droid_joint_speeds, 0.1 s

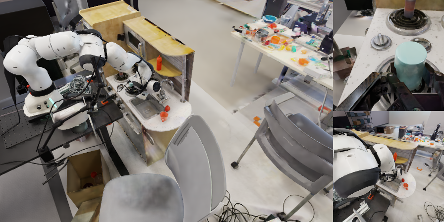R joints -34 74 22 -85 29 119 37, 553 50 48, -16 86 -49, 98 18 -1, 44. Camera 96 -1190 1118, 36 59 -72, 85 -53 0

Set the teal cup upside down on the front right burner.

[-0.02, 0.02, 0.02, 0.02, -0.05, 0.02, 0.02, 0.04]
